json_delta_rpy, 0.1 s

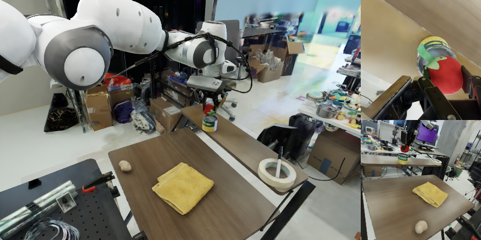R 797 168 226, 8 6 -99, -55 84 1, 42. Camera 286 -435 649, 44 73 -52, 85 -52 0

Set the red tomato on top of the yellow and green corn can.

{"arm": {"position": {"x": 0.0, "y": 0.0, "z": -2.3}, "grip": 0.02}}
